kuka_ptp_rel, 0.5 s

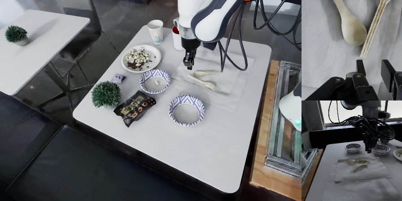R joints -16 7 10 -147 -4 152 -5, 442 -45 86, -3 -1 -100, -6 100 -1, 26. Camera 273 516 669, 36 -45 -82, -89 -43 -15

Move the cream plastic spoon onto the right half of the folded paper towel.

PTP_REL {A1 -3.05, A2 -3.71, A3 -0.75, A4 -5.98, A5 1.37, A6 2.41, A7 -17.75}
GRIP(26.8)
